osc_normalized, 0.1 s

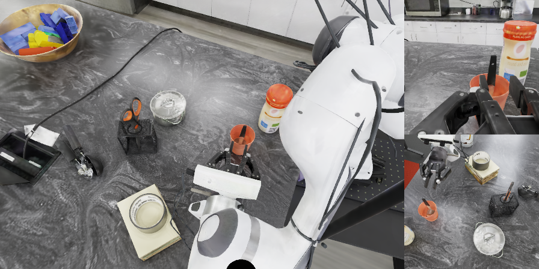R 340 220 136, -1 -99 -15, -100 1 -2, 32. Camera 344 576 737, 14 -52 -84, -96 -27 0

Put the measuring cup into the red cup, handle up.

[0.003, 0.000, -0.003, -0.005, -0.002, 0.000, 0.26]
